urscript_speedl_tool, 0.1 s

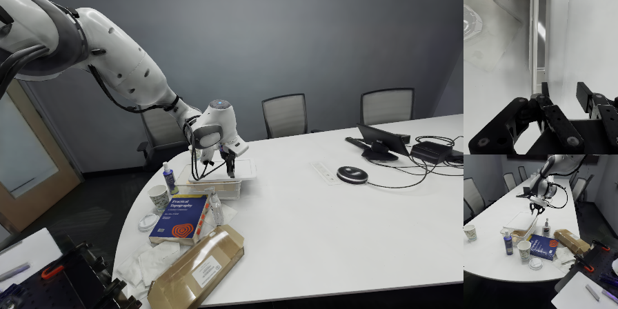R -43 429 656, 1 96 29, 3 -29 96, 41. Camera 587, -5 46 89, 99 10 0

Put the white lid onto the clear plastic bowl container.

speedl(in_tool([-0.002, -0.002, 0.013, 0.00, 0.00, 0.00]), a=5)
rq_move(137)
